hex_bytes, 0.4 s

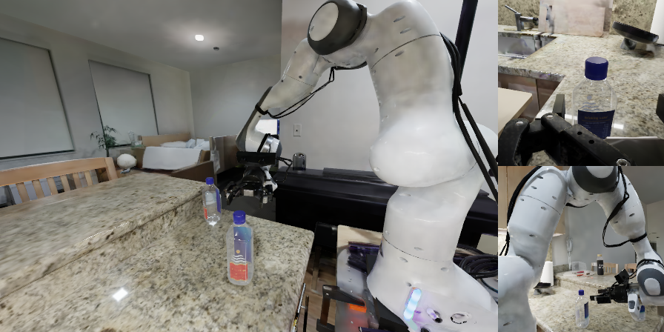R -18 221 453, -21 16 -97, -98 -2 21, 88. Camera 387, 0 24 97, 100 2 0

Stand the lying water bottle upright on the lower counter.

7E780080E8087FC80700F
